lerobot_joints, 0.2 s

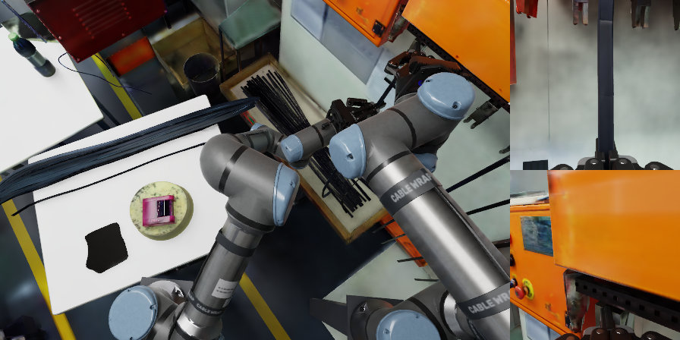R joints -59 -84 -103 -181 -50 185, 616 -299 515, 98 -17 -10, -17 -99 0, 0. L joints -115 -152 -81 58 56 -3, 622 -301 276, 50 -86 8, -86 -51 0, 6. Camera 78 6 1071, 36 6 -93, 8 -100 -4
{"right_j1.pos": -59.1, "right_j2.pos": -84.1, "right_j3.pos": -102.8, "right_j4.pos": -181.0, "right_j5.pos": -49.6, "right_j6.pos": 185.0, "right_grip.pos": 0, "left_j1.pos": -115.4, "left_j2.pos": -151.7, "left_j3.pos": -80.7, "left_j4.pos": 58.2, "left_j5.pos": 56.1, "left_j6.pos": -3.5, "left_grip.pos": 7}

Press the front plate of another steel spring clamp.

{"right_j1.pos": -57.2, "right_j2.pos": -81.1, "right_j3.pos": -105.1, "right_j4.pos": -182.2, "right_j5.pos": -47.1, "right_j6.pos": 185.6, "right_grip.pos": 0, "left_j1.pos": -115.4, "left_j2.pos": -151.7, "left_j3.pos": -80.7, "left_j4.pos": 58.1, "left_j5.pos": 56.1, "left_j6.pos": -3.5, "left_grip.pos": 0}
